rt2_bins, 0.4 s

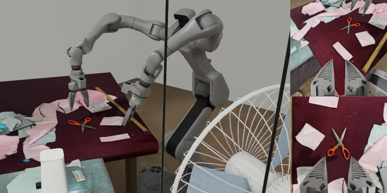R 559 -316 103, 0 0 -100, 100 -4 0, 95. L 462 77 130, 24 -34 -91, -82 -57 0, 46. Base. Camera 1246 1399 828, -53 -78 -34, -83 56 0

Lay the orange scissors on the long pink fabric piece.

1 128 128 128 128 128 128 52 128 128 128 128 128 128 153 128 128 128
